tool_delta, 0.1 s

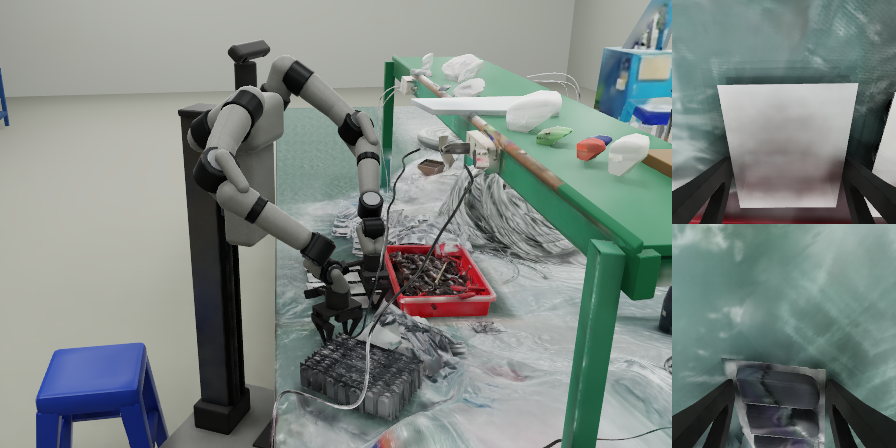R 3 828 1471, 0 100 0, 80 0 60, 58. L 97 822 1675, 0 100 1, -14 -1 99, 69. Camera 840, 0 34 94, 100 0 0

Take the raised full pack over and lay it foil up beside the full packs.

R504505485499501500495 L501501491501501499501
